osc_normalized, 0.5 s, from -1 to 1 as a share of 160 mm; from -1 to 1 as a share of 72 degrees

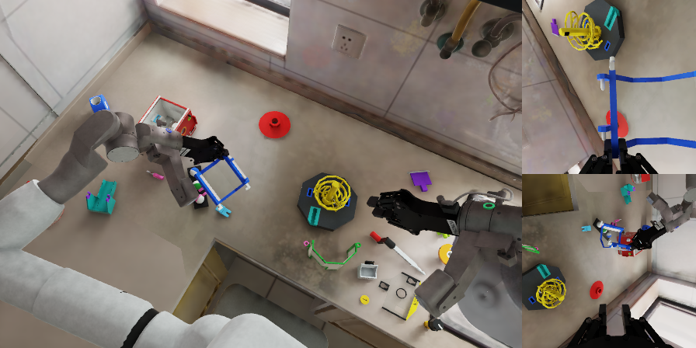R 366 -58 443, 4 75 -66, 12 65 75, 18. L 409 299 239, 49 -51 -71, -52 48 -71, 8. Camera 99 26 1024, 36 19 -91, 47 -88 0

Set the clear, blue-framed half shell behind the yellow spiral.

[-0.061, -0.027, -0.343, -0.379, -0.207, -0.088, 0.52, 0.016, -0.772, 0.073, 0.140, -0.177, -0.355, 1.00]
